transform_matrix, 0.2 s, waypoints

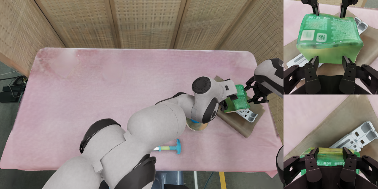R 566 -548 80, -3 14 -99, -98 -22 0, 50. L 537 -428 67, 13 -63 -77, -98 -22 1, 50. Camera 240 -21 856, 35 2 -94, 7 -100 0
right matrix: 0.216 -0.976 -0.028 0.566 -0.967 -0.218 0.135 -0.548 -0.138 -0.003 -0.990 0.080; gripper: 0.050
left matrix: 0.177 -0.976 0.129 0.537 -0.749 -0.218 -0.626 -0.428 0.639 0.014 -0.769 0.067; gripper: 0.050

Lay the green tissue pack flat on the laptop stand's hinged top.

right matrix: 0.217 -0.975 -0.036 0.564 -0.964 -0.220 0.150 -0.554 -0.154 0.002 -0.988 0.080
left matrix: 0.172 -0.976 0.136 0.537 -0.747 -0.219 -0.628 -0.417 0.643 0.007 -0.766 0.068
